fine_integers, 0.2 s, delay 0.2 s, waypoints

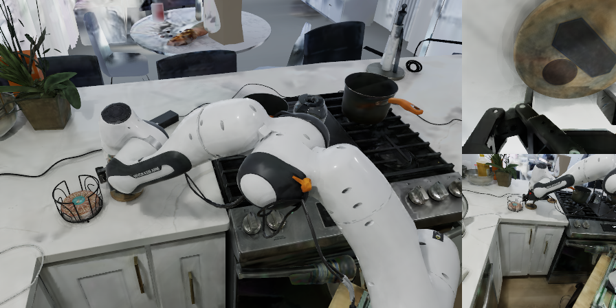R 829 -20 8, 36 -16 -92, 42 91 0, 66. Camera 75 481 767, 44 -65 -62, -82 -57 1
82932,-2007,816,5959,26743,-1171,6614

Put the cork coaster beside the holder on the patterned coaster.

74691,195,717,6101,26966,-1156,6545
